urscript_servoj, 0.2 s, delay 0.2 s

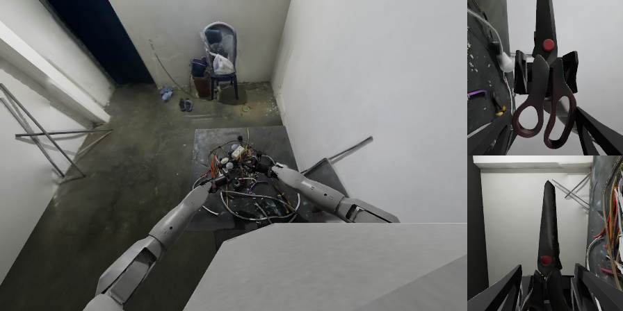R joints 3 -36 34 84 -105 -28 33, 473 -104 191, 54 84 2, 1 2 -100, 59. L joints 17 33 -62 -79 103 32 35, 418 -68 185, 12 -99 1, -2 1 100, 71. Torso joints -67. Base. Head -17 63. Camera 176 40 923, 44 -13 -89, -29 -96 0
servoj([0.0483, -0.6366, 0.5979, 1.4616, -1.8327, -0.4931, 0.5758]) # right
rq_move(88) # right
servoj([0.2897, 0.5698, -1.0799, -1.3809, 1.7903, 0.5655, 0.6150]) # left
rq_move(54) # left
set_torso([-0.067])
set_base([0.000, 0.000, 0.0000])
set_head([-0.2973, 1.0941])

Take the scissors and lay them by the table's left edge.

servoj([0.0529, -0.6621, 0.5977, 1.4574, -1.7778, -0.4932, 0.6358]) # right
rq_move(87) # right
servoj([0.2918, 0.6069, -1.0800, -1.3966, 1.7804, 0.5726, 0.5849]) # left
rq_move(171) # left
set_base([0.000, 0.000, -0.0002])
